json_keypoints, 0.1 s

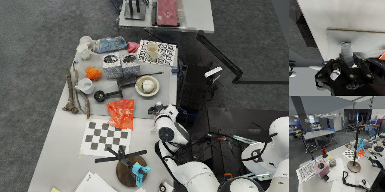R 495 -297 57, 4 -70 -71, 100 6 0, 38. Camera 571 160 1085, 1 -46 -89, -100 -4 1
{"arm": {"points": [489.8, -213.1, 142.6, 465.8, -299.1, 57.3, 523.9, -295.6, 57.2]}}

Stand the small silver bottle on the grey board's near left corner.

{"arm": {"points": [487.4, -211.6, 143.4, 482.1, -296.6, 58.3, 502.4, -295.4, 58.2]}}
